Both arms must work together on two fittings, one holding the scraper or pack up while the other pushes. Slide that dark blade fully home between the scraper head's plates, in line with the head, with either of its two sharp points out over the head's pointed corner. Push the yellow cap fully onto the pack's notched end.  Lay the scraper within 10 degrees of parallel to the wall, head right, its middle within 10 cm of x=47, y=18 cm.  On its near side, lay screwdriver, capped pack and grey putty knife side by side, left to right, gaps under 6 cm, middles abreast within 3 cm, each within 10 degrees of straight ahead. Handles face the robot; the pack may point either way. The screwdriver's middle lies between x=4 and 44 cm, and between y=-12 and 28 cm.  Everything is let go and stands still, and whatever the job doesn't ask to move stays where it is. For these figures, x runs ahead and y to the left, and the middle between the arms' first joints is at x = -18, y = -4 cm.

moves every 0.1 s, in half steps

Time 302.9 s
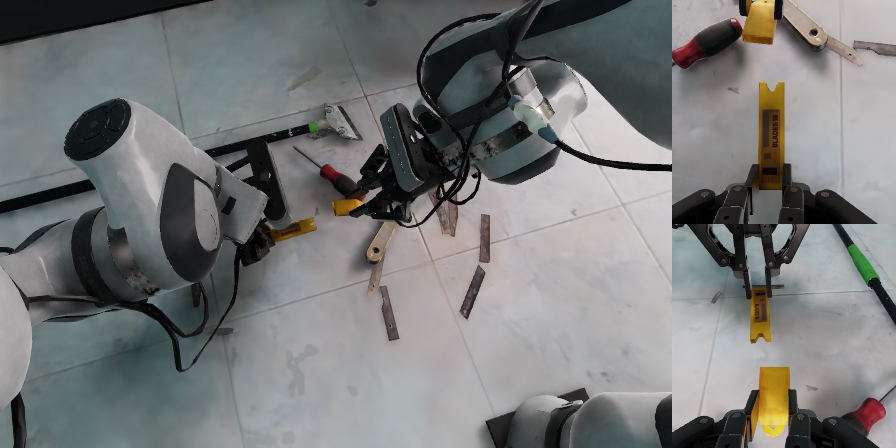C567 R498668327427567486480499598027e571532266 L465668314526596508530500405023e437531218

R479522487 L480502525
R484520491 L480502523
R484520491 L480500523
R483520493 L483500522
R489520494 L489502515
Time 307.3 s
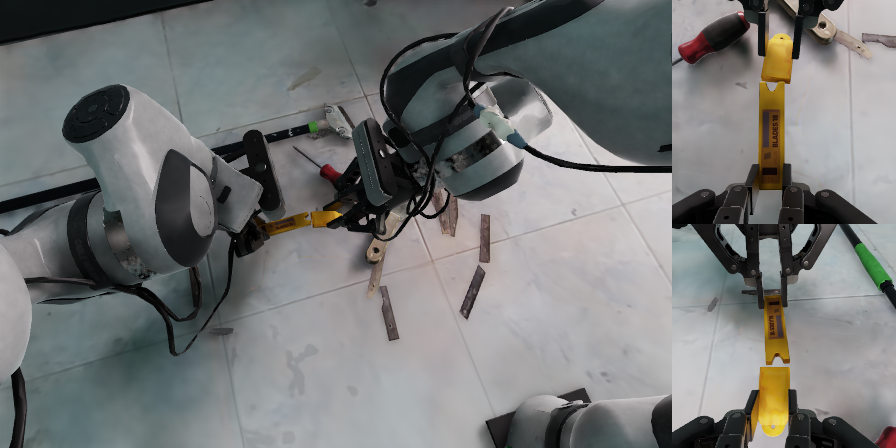C567 R490671324428568486481500598027e569533268 L463669317525597507529500404023e436531220

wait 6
R500500500
R498500499
hold
hold
hold
hold
hold
R500498500
R499496502
R499494502
R499494502
R499494502
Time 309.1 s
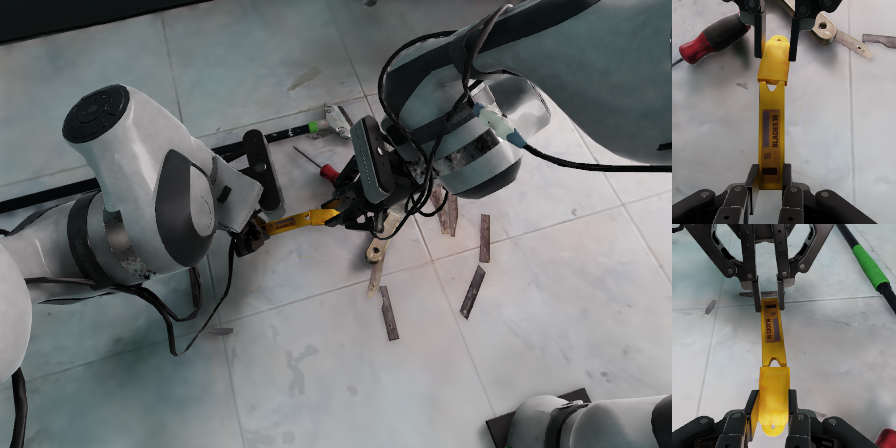C567 R489671324428568486482500598027e569533268 L463669317525597507529500404023e436531220

R501494503
R501494503
R501494503
R501494503
R499494502
R497494501
R496494499
R494494498
R494494498
R492494498
R492494498
R492494498
R492494498
R492494498
R494494498
R494494498
R494494498
R494494498
R496494499
R496496499
R496496499
R496496499
R496496499
R496496499
R496496499
R498496499
R498496499 L504498499
L504498499
L504498499
L504498499
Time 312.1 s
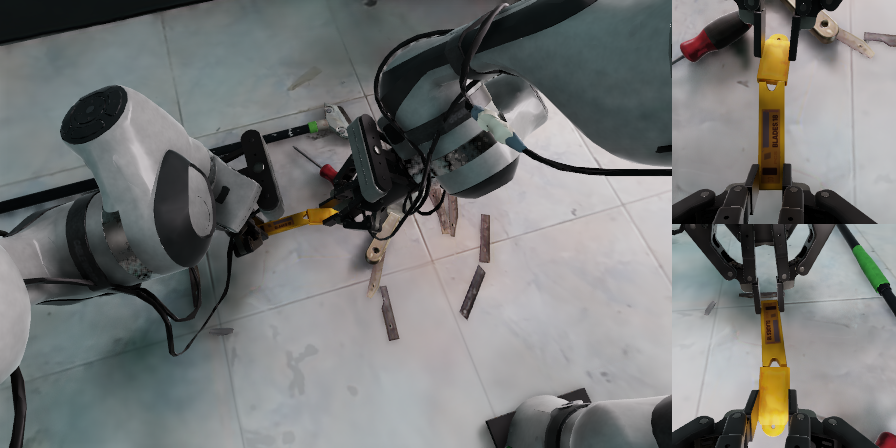C567 R488670324428568486481500598027e568533268 L462669317524597507530500404023e436531221

L504498499
L504498499
R499498497 L504498499
R497498497 L504498499
R497496497 L504498499
R497496497 L504498499
R497496497 L504498499
R497498497 L504498499
R497498497 L506498500
R497498497 L506498500
R497498497 L506498500
R497498497 L506498500
R497500497 L506498500
R497500497 L506498500
R497500497 L506498500
R497500497 L506498500
L506498500
L506498500
L506498500
L506498500
R499498497501498498490 L506498500
L506498500
R499496497500500492490 L506498500
R501496498502500488490 L506498500
R501496498503500482490 L506498500
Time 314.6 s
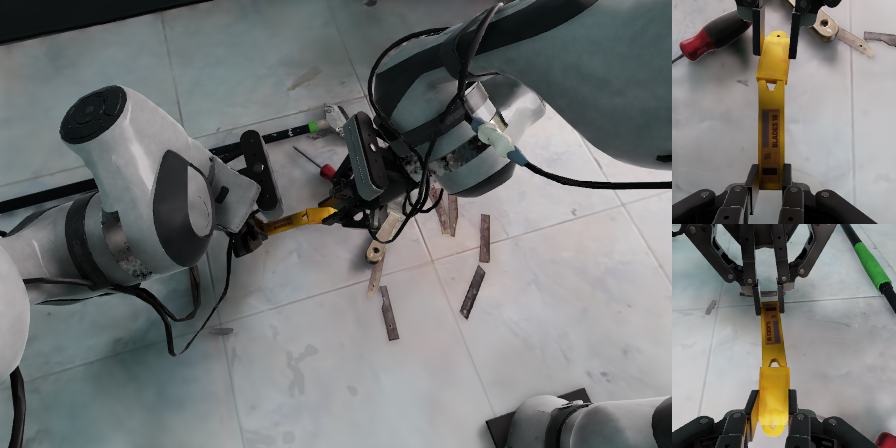C567 R488669324431571486481501598027e568533266 L462669317524597507530499404023e436532221

R503496499506500481490 L506498500
R506496502506500481490 L506498502
R506496502506500481490 L506498502
R506500500505500485490 L506498502
R504502499504502489490 L506498502
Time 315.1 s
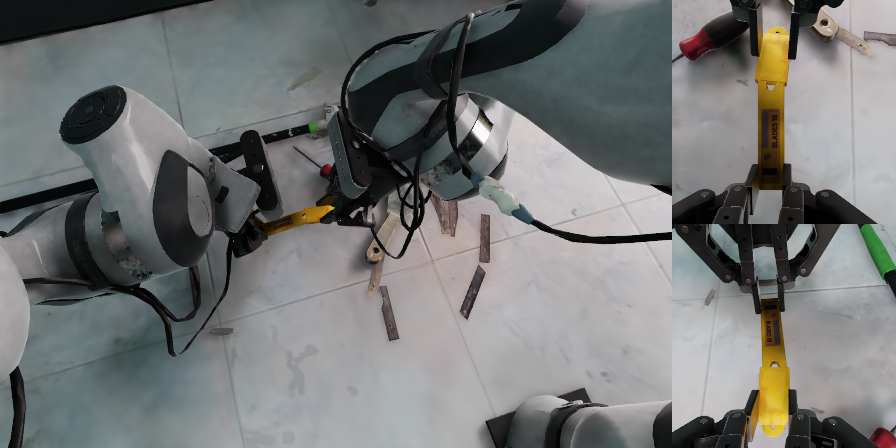C567 R487668324439578487480501598027e566531262 L462669317524597507530499405023e436532221

R504504499504502493490 L506498502
R503506499 L506498500
R503506499 L508498500
R503506499 L508498500
R503506499 L508498500
R503506499 L508498500
R503506499 L508498500
R503506499 L508498500
R504506499 L508498500
R504506499 L508498500
R504506499 L508498500
R504506499 L508498500
R504506499 L508498500
R504506499 L508498500
R504508499 L508498500
R504508499 L508498500
R504508499 L508496500
R503508499503498497490 L508496500
R503508499504496495490 L508496500
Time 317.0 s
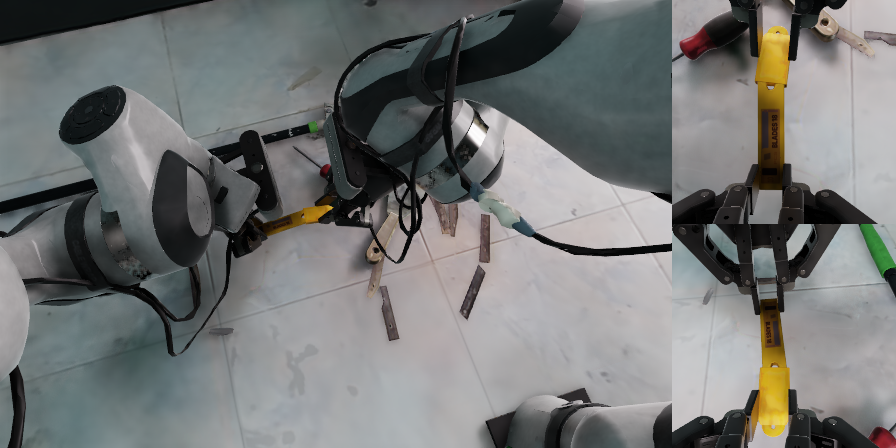C567 R487667324441579488481501598027e565531261 L462669317524597507530499405023e436532221

R500508500503492490490 L508496500
R496508501504488487490 L508496502
R491506501505486485490 L507496504
R489506503505484485490 L507494504
R485508502504486489490 L507494504
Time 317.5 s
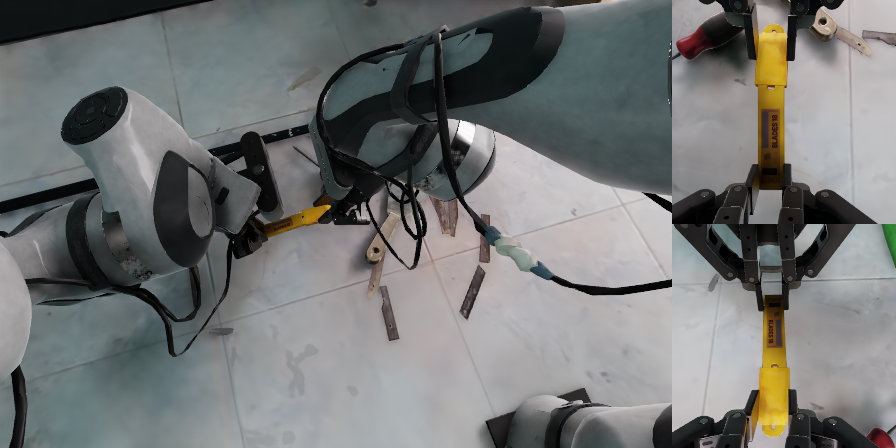C567 R486667324449585486473500596027e565531260 L462669316525597506529499404023e436532221

R481508500503488490490 L507494504
R483512501502492494490 L503494505
R491516508 L494494506
R493518510 L490496505
R489520507 L492496506
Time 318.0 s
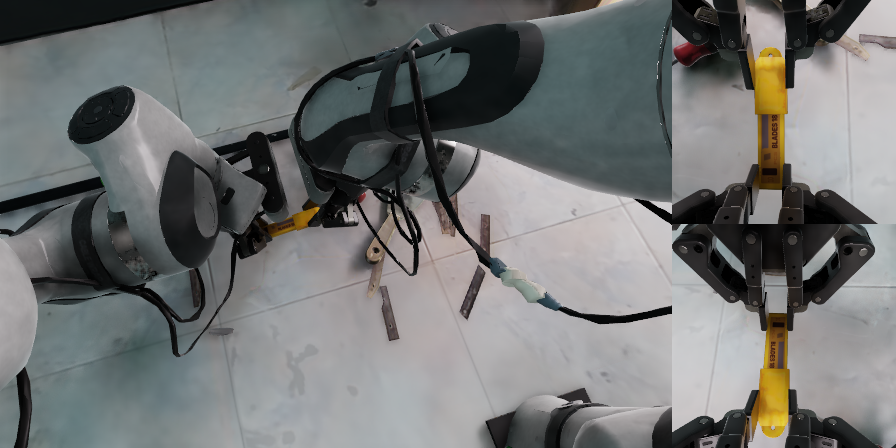C567 R482666322453587485470500595027e564531260 L464669316525597506528499404023e437532221

R484520505 L492496506
R480520504 L492496504
R482520503 L497496503
R481520500 L499496502
R478522497 L501496503
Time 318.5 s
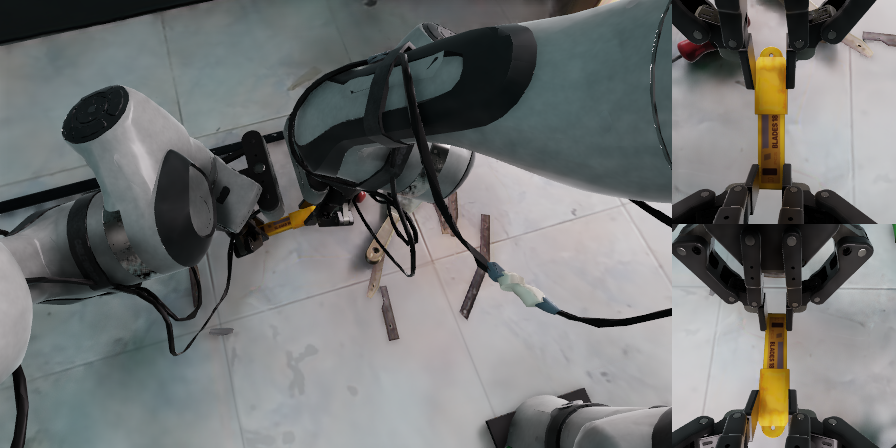C567 R481666323453587486470500596027e563531260 L462669317525597507529499404023e436532221

R478522495 L504496501
R477522495 L504496501
R477522493 L506496500
R477522493 L508496500
R479522493 L508496500
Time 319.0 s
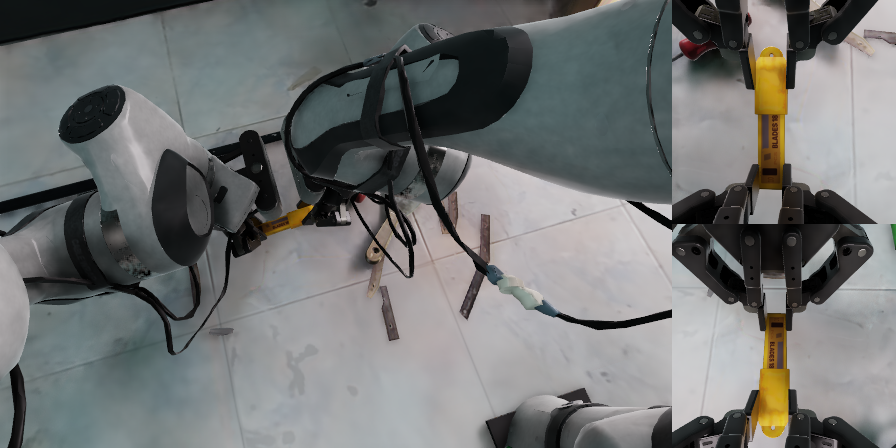C567 R480666323453587487471499596027e563531260 L461669317524597507529499404023e436532221

R479522493 L510496501
R480522491 L511496499
R480522491 L511496499
R480522491 L511496499
R482522492 L511496499
R482522492 L511496499
R482522492 L511496499
R482522492 L511496499
R482522492 L511496499
R482522492 L511496499
R482522492 L511496499
R483522493 L511496499
R485520493 L511496499
R493520496 L511496499
R501518496 L511496499
R505516497 L511496499
R511514499 L511496499
R511514499497496503517 L511496499
R511514499497496503517 L511496499
R513514500497496503517 L511496499
R515514500497496503513 L509496499
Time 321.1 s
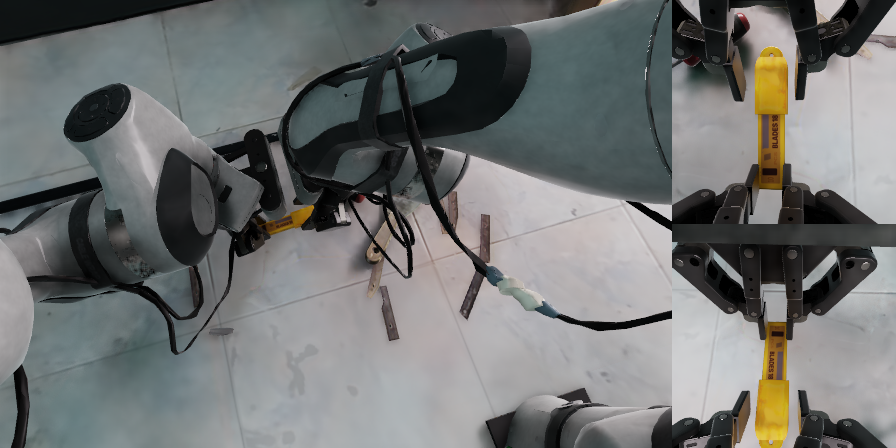C567 R479665322453587486470499595044e563531260 L464669317525597507528500404023e437532221

R537512510
R557510518 L488502498
R576506526498502499500 L487504496499492502490
R587502530499506497500 L487506494497486503490
R579502529499514491500 L491508489496476507490
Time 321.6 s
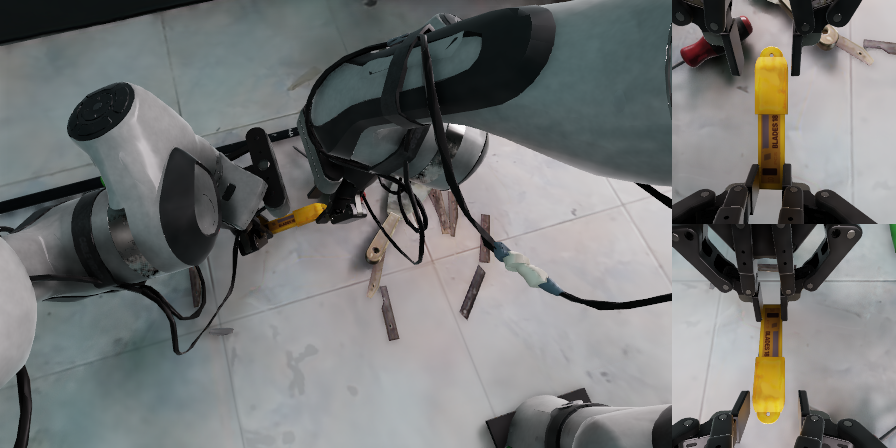C567 R486666326452586485471501596044e565531261 L464668317525597507532499405023e437532221

R569504528500522487500 L495512484493468510490
R555512526498532479500 L500514479491460514490
R547518525498538472500 L503514478493456517490
R539524529499544470500 L505514477493454517490
R532526531499546470500 L503514476493454517490
